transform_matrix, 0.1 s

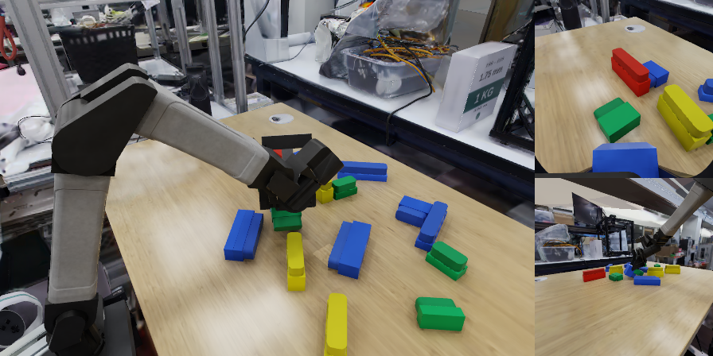R 431 123 63, 32 85 -42, 93 -36 -2, 60. Camera 161 -406 514, 34 76 -55, 90 -43 -5
matrix: 0.168 0.932 0.320 0.431 0.391 -0.361 0.847 0.123 0.905 -0.017 -0.425 0.063; gripper: 0.060

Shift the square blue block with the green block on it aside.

matrix: 0.252 0.924 0.287 0.426 0.587 -0.382 0.714 0.118 0.769 -0.011 -0.639 0.063; gripper: 0.018
